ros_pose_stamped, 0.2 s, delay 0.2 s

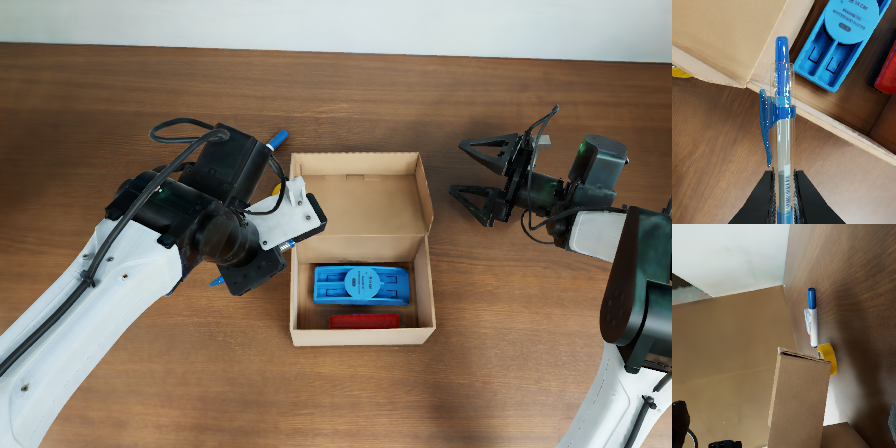R 473 -187 90, 40 91 -14, -21 -5 -98, 98. L 301 89 158, 21 -25 -95, -86 -51 -6, 9. Camera 58 6 811, 40 -1 -91, 3 -100 2
right_pose: {position: {x: 0.4731, y: -0.1865, z: 0.0901}, orientation: {x: -0.722, y: 0.216, z: -0.081, w: 0.653}}
right_gripper: {position: 0.0980}
left_pose: {position: {x: 0.3012, y: 0.0891, z: 0.1577}, orientation: {x: 0.856, y: -0.489, z: 0.154, w: 0.055}}
left_gripper: {position: 0.0093}

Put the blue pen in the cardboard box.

right_pose: {position: {x: 0.4732, y: -0.1865, z: 0.0903}, orientation: {x: -0.722, y: 0.215, z: -0.081, w: 0.653}}
right_gripper: {position: 0.0982}
left_pose: {position: {x: 0.3038, y: 0.0196, z: 0.1761}, orientation: {x: 0.779, y: -0.598, z: 0.176, w: 0.067}}
left_gripper: {position: 0.0000}
